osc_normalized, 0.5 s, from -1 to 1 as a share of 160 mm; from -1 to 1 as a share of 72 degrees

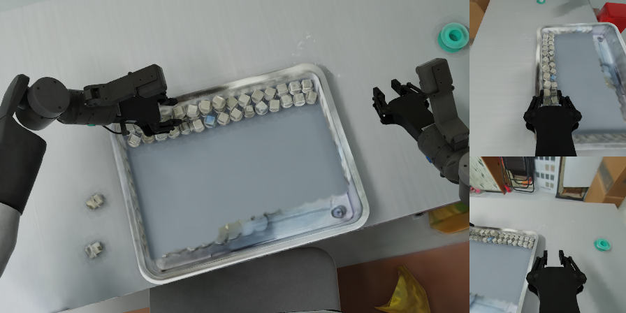R 449 -274 151, 77 27 -57, 33 -94 -1, 29. L 457 112 88, 11 -72 -68, -99 -15 1, 34. Camera 127 22 1134, 22 -2 -98, -8 -100 0

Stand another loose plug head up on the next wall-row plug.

[0.000, 0.000, 0.000, 0.000, 0.000, 0.000, 0.20, -0.350, 0.266, 0.139, 0.210, 0.009, -0.146, -0.39]
